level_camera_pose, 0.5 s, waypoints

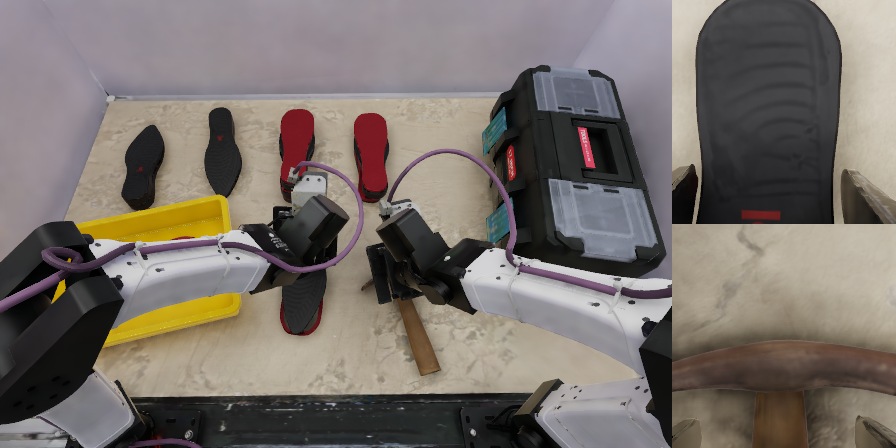R 119 667 246, -12 88 45, 96 0 26, 65. L -51 652 320, 4 72 69, 100 -1 -6, 58. Camera 694, 0 87 49, 100 0 0
R530667311488588545596500526065 L487663330504572569600499494058

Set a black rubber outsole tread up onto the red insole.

R530668311488588545597500526065 L486665330503572569600500495018
